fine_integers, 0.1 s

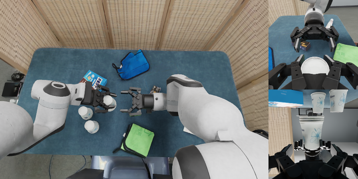R 452 61 174, -8 100 0, -100 -8 0, 85. L 450 103 179, 8 -86 -50, -100 -8 -2, 46. Camera 251 -3 873, 36 1 -93, 8 -100 2
45245,6123,17373,-12679,11712,12618,8473,45027,10315,17859,16554,-15485,9684,4573

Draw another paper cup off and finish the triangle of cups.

45237,6121,17378,-12674,11711,12613,8465,43949,9723,25498,16512,-15363,9479,4600
